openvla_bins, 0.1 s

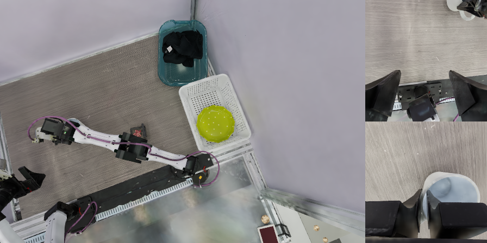R -525 69 1029, -57 17 81, -13 -98 12, 7. L -599 227 860, -5 -43 90, 93 -35 -11, 87. Camera 1107, 0 -20 -98

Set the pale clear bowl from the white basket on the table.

128 128 128 128 128 128 0 128 128 128 128 128 128 255
